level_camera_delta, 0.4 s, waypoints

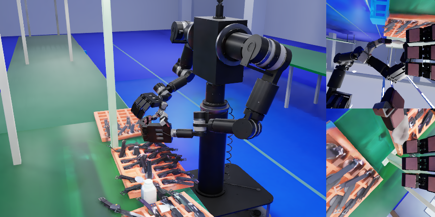R -117 786 1965, 12 53 -84, -96 -17 -24, 45, tips -26 92 160, -28 139 167, -32 159 141, -33 179 115. L -52 714 1814, -49 -77 41, 57 -64 -52, 55, tips -23 -98 158, -25 -153 167, -31 -176 143, -30 -193 115. Camera 945, 0 34 94, 100 0 0

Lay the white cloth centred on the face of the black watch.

R516445483480474503499t499500501i501500500m500500500r500500500 L515497523498506501504t500500500i504494505m503495504r503495503
